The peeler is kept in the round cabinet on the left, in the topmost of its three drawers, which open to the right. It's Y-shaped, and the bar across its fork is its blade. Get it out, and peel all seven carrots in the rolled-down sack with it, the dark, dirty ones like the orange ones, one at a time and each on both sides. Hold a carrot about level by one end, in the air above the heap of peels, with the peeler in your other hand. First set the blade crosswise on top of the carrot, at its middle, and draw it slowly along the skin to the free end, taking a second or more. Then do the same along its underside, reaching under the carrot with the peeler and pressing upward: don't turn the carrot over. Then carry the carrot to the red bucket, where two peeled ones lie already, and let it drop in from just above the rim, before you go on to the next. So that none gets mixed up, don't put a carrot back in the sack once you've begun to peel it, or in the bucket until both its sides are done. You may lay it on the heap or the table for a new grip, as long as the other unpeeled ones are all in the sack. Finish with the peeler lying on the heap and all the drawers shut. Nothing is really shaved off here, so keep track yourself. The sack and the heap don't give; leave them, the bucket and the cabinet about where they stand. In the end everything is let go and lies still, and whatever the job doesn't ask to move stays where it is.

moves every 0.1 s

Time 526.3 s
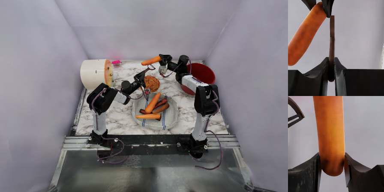C561 R524650417414501550507401514037 L501663395576483563513599510010

R500505502 L498494500
R500503501 L499495500
L500496499
L500496499
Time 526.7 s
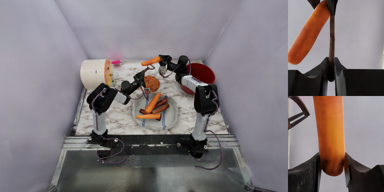C561 R524651418414502550507401515037 L501663395575482564514598510010

L501496499
L500496499
L500497499
L500497499
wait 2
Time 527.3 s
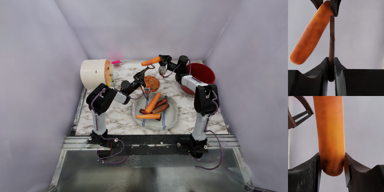C561 R524651418414502550507401515037 L500661395575481564515598511010

L501503500
L501503500
L501503500
L501503500
L501503500
L501503500
L501503500
L502494499
L503485499
L502477499
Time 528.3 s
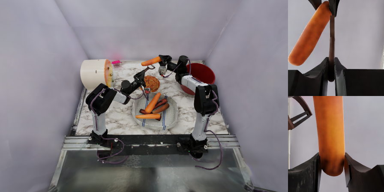C561 R524652418414502550507401515037 L501662395575483564514599510010

L502469499
L501469500
L501474501
L499473499
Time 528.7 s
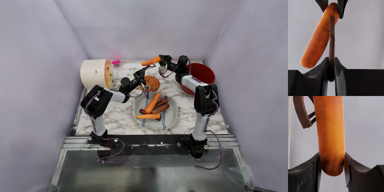C561 R524651418414502551507401515037 L501656395576486564512599507010

L497473498504500498491
L492473495505500497491
L487473493507500496491
L483473491507500496491
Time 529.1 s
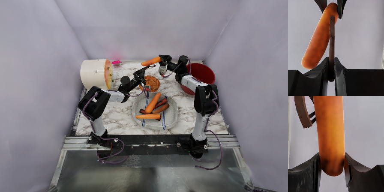C561 R524651417413502550507401515037 L501655394576489564510599504010

L481473487508500495491
L478473486508500495491
L476473487508499495491
R502500502 L475474488508499495491
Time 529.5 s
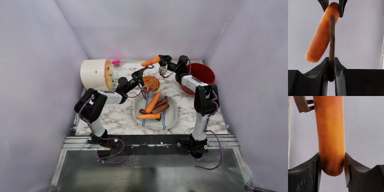C561 R523651417413502549507401515037 L498654391577490563511599503010

R502500502 L475474489509499495491
R502500502 L475474489509499495491
L475474489509498495491
L474474489509498495491
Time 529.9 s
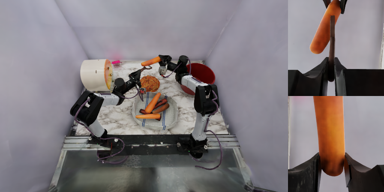C561 R523651417413502549507401515037 L493654388577490563511599502010

L474474489509498495491
L474478490510498495491
L475481490510498495491
L476487490510498496491
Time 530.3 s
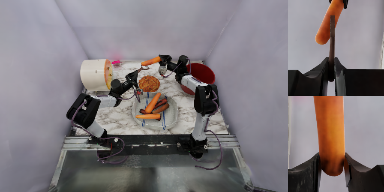C561 R524651418414502550507401515037 L488653386577489563512599503010

L477492490509498496491
R499499499 L482492492508498497491
R498498498 L487492494507499497491
R498497498 L491492496505499498491
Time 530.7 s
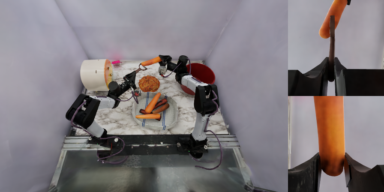C561 R524652418414503551506402516037 L485653384576486563513599506010

R499497498 L491492497505499498491
R499497499 L491492498505498498491
R499497499 L491492497505498498491
R499498499 L492492498505498498491
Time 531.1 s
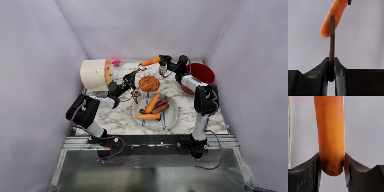C561 R524652418414503551506402516037 L485652384576485563513599507010

R499498499 L495492498504499498491
R500498499 L496493499503499498491
L498494500
L498495500
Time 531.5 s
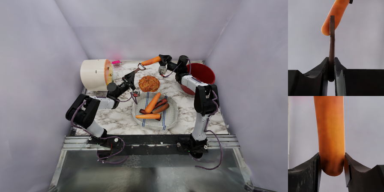C561 R524651418414501550507401515037 L483652383576483563514598510010

L499496501
R500502500 L499496501
R500502500 L499497501
R500503500 L499497501
R499502499 L499497501
R499502500 L499497501
R500503500 L500497501
R500502500 L500497501
R500502500 L500497501
R500502500 L499497501
R500502500 L499497501
R500502500 L500497501
R500502500 L499497501
R500502500 L499497501
R500502500 L491499496
R500502500 L483500491
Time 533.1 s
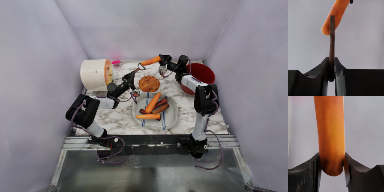C561 R524651418414502551507401515037 L483651383575482563515598510010

L471500482
L464502473498501500491
R509498497498504502490 L470508474482506499491
R519497494495509503490 L479517482465510497491
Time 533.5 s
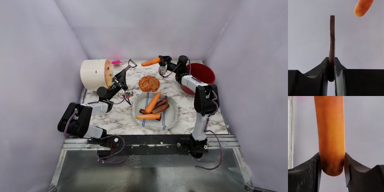C561 R524654417414505551506402519037 L468638376570469565520595523010

R537502488487517506490 L486523491451513494491
R553499484481524509490 L489534498440514492491
R566493483478529511490 L490542504433515491491
R571490484477532512490 L490550505428516490491
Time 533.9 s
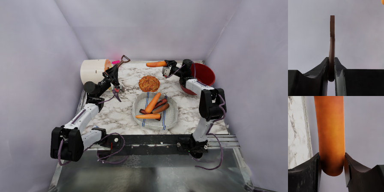C561 R537658412425514565514408536037 L460626374571477567531595500010

R570496484475533512490 L488552502426516489491
R567507483473533512490 L487547496425516487491
R566516481471532513490 L487542489425516484491
R567521479469532513490 L487540485425516482491
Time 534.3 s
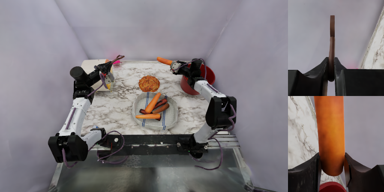C561 R557658408446526580534420550037 L451621377573496568539584463010

R568520478469533513490 L486541483423516480491
R568517477470533513490 L486540480422516479491
R565508478472533513490 L486535475423515477491
R564499479474532512490 L485526471423515475491
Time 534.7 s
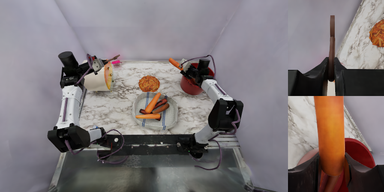C561 R578666401468550581557442558037 L444621379576514563544561434010

R564496479475532512490 L488522468429514476491
R563500478475532512490 L490519466435513476491
R562513477472532512490 L496518464443512477491
R561528476469532513490 L501517463450511478491
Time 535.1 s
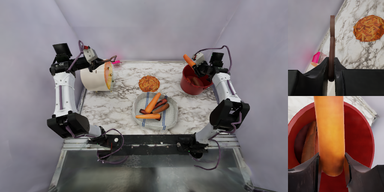C561 R598661396487565575578459548037 L439622380578526557545540420010

R557536475468531513490 L506516463456510478491
R554536474469529512490 L511515463463509479491
R540527478476523510490 L515515465469508480491
R528519483482518508490 L519514466474507482491
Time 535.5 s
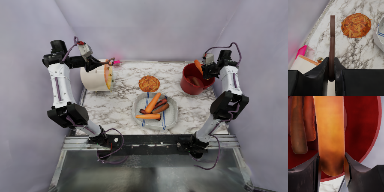C561 R614669391499582557591478534037 L437624377580531551545523414010

R512513488489511505490 L520510471479507483491
R504507494494507503490 L518507476481507484491
R501505499497504502490 L517506478483506484491
R502504502499503502490 L517506479483506484491
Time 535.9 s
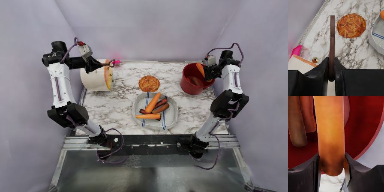C561 R616671387500586550594483531037 L438624375582531548544519412010

R502503505500503501490 L516507480483505485491
R502503506 L514507481484504487491
R501503506 L512506482486503489491
R502502504 L510504483488502492491
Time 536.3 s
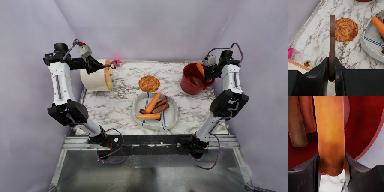C561 R616671388500587550594484529037 L440625374585528544543510410010

R502501503 L508503485490502494491
R501499503 L506504488492501496491
R501498503 L504504492494500498491
R501498503 L502503496496500499491
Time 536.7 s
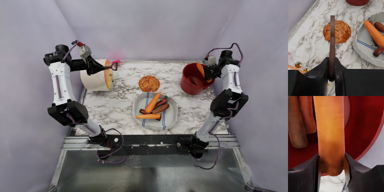C561 R616672388500587549595484528037 L441625371587526541542503409010

R501499502 L501502497
R501499502
hold
hold
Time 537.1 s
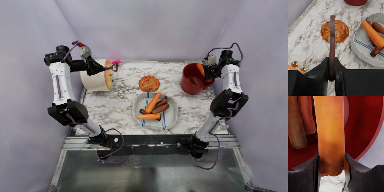C561 R617671388500586550595484528037 L441626370587527541542500409010

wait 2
R500500500500500500518
R500500500500500500518
R500500500500500500518
R499503497
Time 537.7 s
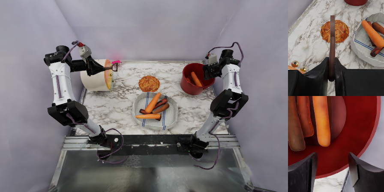C561 R617670390501585553594482527054 L441626370587527541542500409010

R498505494
R498505494497500501500
R498505494497500501500
R496505494
R495504493
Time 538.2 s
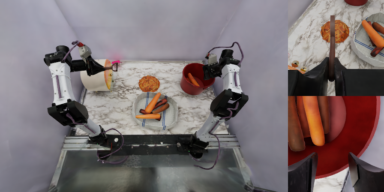C561 R617670390501585553594482527054 L441626370587526541542501409010

R479501486497504502508
R464497478497507503508
R445490470498511503510
R436475470502513502505
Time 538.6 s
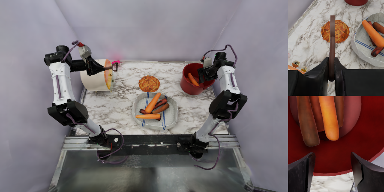C561 R606673383501589546596487524064 L441626370587526541542501409010

R435471470505516501506
R438476471505519502500
R441489469503521502500
R442498469501522503500
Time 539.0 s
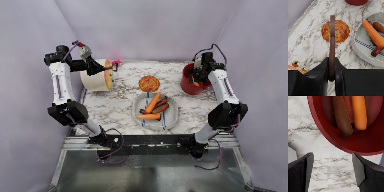C561 R585666374504587549598488513068 L441626370587527541542501409010

R442505468501522503500
R443507468501522503500
R444508467502523502500
R445507468502523502500
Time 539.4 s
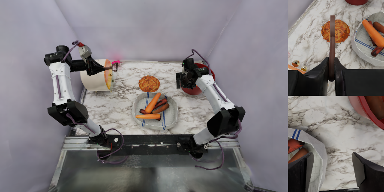C561 R563669365508588547600491500068 L441626370587527541542501409010

R445508466502524502500
R447509465501524501500
R449511463500525501500
R450513464500525500500
